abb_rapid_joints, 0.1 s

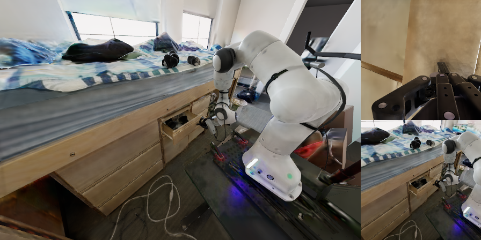R joints -6 64 -17 -115 134 117 -77, 548 -124 -546, 73 35 -59, 53 26 81, 0. Camera -48 488 111, 66 -46 -59, -54 -84 4
MoveAbsJ [-5.8,64.2,-16.7,-114.8,134.1,117.3,-76.9], vmax, fine, tool0;
g_MoveTo 0.0;

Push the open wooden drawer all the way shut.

MoveAbsJ [-7.9,68.4,-14.5,-107.1,136.2,114.1,-76.1], vmax, fine, tool0;
